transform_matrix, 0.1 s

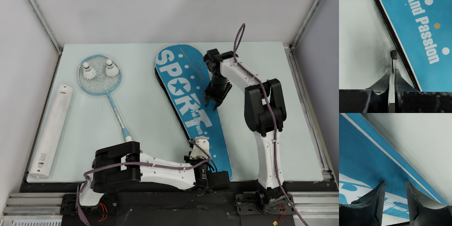R 389 -150 41, 6 -5 -100, -54 -84 1, 32. L 140 -67 25, 78 -2 -63, -3 -100 -1, 4. Camera -183 3 947, 51 2 -86, 0 -100 -2
right matrix: 0.840 -0.540 0.057 0.389 -0.538 -0.842 -0.046 -0.150 0.073 0.007 -0.997 0.041; gripper: 0.032
left matrix: 0.629 -0.027 0.777 0.140 -0.021 -1.000 -0.017 -0.067 0.777 -0.006 -0.629 0.025; gripper: 0.004

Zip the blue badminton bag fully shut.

right matrix: 0.841 -0.539 0.044 0.388 -0.538 -0.842 -0.045 -0.148 0.061 0.014 -0.998 0.034
left matrix: 0.644 -0.024 0.764 0.091 -0.029 -1.000 -0.007 -0.077 0.764 -0.018 -0.645 0.025; gripper: 0.000
